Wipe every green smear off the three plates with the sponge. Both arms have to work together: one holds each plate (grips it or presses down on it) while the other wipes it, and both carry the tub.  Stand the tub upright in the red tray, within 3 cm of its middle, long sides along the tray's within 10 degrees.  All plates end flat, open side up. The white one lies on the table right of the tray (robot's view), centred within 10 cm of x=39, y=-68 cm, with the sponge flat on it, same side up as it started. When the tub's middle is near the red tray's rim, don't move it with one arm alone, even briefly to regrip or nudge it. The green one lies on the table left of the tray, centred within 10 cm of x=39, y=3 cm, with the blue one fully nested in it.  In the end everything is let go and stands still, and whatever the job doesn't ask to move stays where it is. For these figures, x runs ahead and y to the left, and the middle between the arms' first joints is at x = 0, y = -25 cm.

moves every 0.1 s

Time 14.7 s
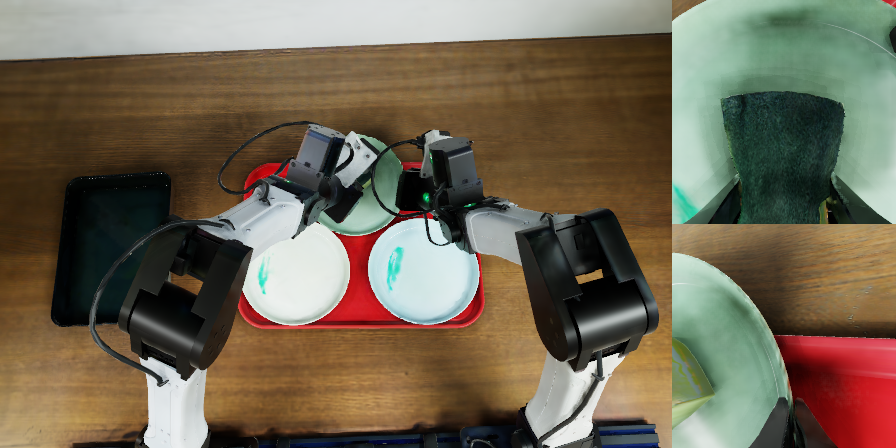C568 R527722357466572561593536510004 L503721355536581547571509430037

R498498500 L491504513501526507490
R498498500 L494504512502527506490
R498498500 L496504513502527505490
R498498500 L498504512502528505490
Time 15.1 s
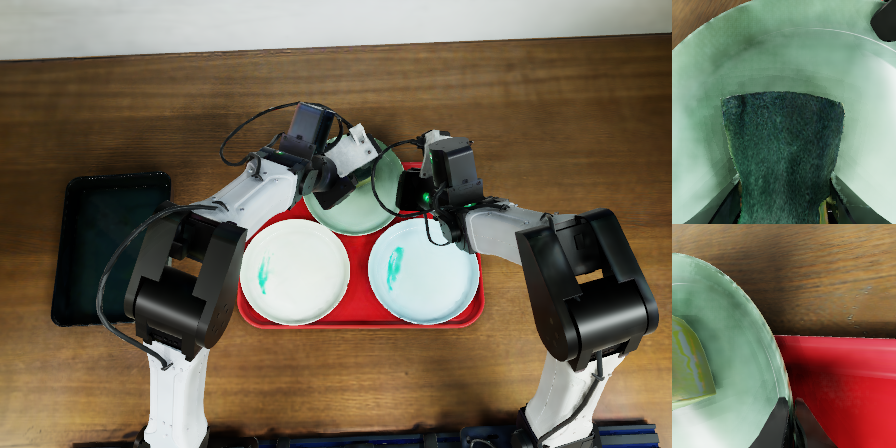C568 R528722357466572561593536509004 L503720358543583535549511414037

R498498500 L500504512502528505490
R498498500 L502504511503528504490
R498498500 L504504510503528504490
R498498500 L506504509503528503490
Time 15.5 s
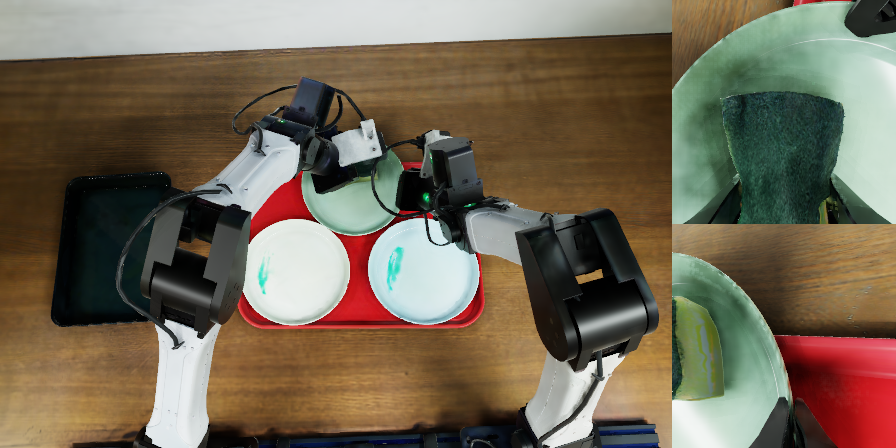C568 R528722357466572561593536509004 L505720361546586522523512403037

R498498500 L506504507503524502490
R498498500 L505504505503521501490
R498498500 L492506494502509500490
R499498500 L481508484501499498490
